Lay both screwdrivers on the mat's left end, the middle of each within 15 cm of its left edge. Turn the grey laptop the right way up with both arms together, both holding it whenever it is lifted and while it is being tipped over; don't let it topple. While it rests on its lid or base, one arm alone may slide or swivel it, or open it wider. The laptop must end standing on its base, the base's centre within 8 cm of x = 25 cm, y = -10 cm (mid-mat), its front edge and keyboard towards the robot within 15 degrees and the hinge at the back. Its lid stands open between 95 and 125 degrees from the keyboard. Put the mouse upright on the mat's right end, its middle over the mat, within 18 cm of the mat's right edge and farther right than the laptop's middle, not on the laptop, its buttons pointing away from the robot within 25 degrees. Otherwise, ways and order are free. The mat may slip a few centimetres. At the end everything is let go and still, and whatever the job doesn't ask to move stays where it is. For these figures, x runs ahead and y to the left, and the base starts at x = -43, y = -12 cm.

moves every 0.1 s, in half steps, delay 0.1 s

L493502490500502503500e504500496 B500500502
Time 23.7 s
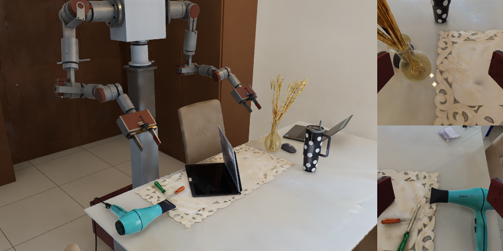C520 R461645583551567446429497429085e361607678 L603654741554566447429501430085e509610844 E500558

R500496500 L473512476504504510500e514500488
R501494501 L441516443506510517500e525498471
L411518420510516521500e536496457
L384514407516520527500e546494444
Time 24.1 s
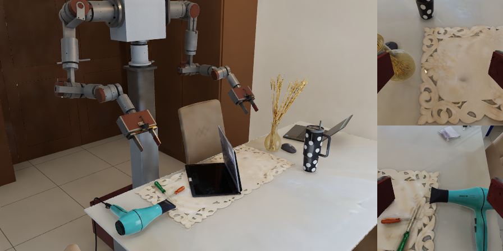C520 R461645583551567446429497429085e361607678 L593655730544571445424496435085e513610839 E500558

L364508410522526527500e553488434
L350504425529530522500e558482428
L351500453536532518500e558478425
L360496481541534512500e555472423
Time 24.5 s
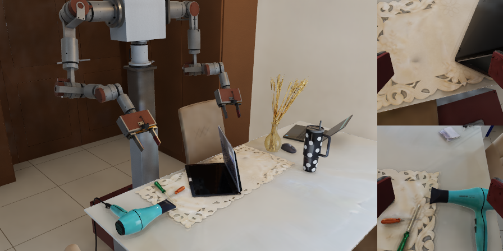C520 R461645583552567446430497429085e361607678 L561656711518586453413491451085e524607824 E500558

L383492512544532503500e552468426
L407488536544530495500e548464433
L437486551544526489500e544462437
L463484556541522487500e536464443
